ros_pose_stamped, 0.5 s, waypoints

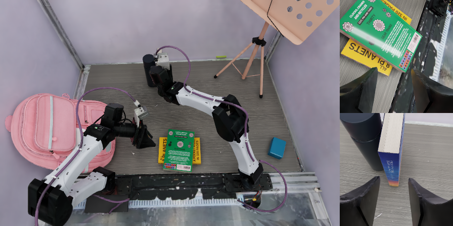R 482 58 188, 94 9 -34, 10 -100 0, 42. L 154 102 172, 9 -88 -47, -83 -33 45, 45. Camera -188 6 964, 51 2 -86, -2 -100 -4
right_pose: {position: {x: 0.4822, y: 0.0579, z: 0.1881}, orientation: {x: -0.817, y: -0.039, z: -0.574, w: 0.030}}
right_gripper: {position: 0.0421}
left_pose: {position: {x: 0.1543, y: 0.1023, z: 0.1720}, orientation: {x: 0.766, y: -0.383, z: 0.278, w: 0.436}}
left_gripper: {position: 0.0450}

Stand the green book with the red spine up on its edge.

right_pose: {position: {x: 0.3606, y: 0.0023, z: 0.1839}, orientation: {x: -0.919, y: -0.091, z: -0.308, w: 0.228}}
right_gripper: {position: 0.0428}
left_pose: {position: {x: 0.2121, y: 0.0757, z: 0.1458}, orientation: {x: 0.813, y: -0.170, z: 0.066, w: 0.552}}
left_gripper: {position: 0.0441}
